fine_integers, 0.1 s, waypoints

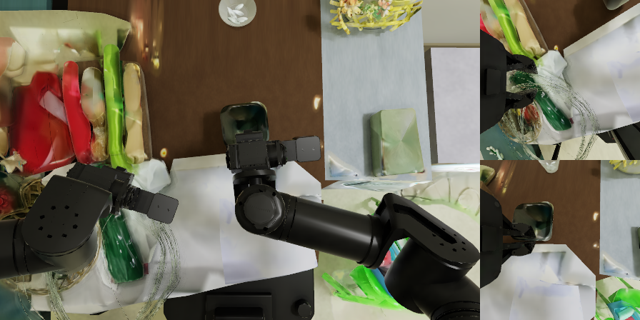R 414 -19 86, 21 2 -98, -97 -10 -21, 5. L 298 273 121, -5 20 -98, -94 32 12, 39. Camera 301 -1 852, 11 0 -99, 0 -100 0
41361,-1920,8572,-22118,19936,-2087,525,29814,27276,12145,-17689,24901,2976,3889

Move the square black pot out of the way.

41975,-3081,8552,-22096,19828,-2083,0,29917,27261,13928,-17890,25365,2984,0
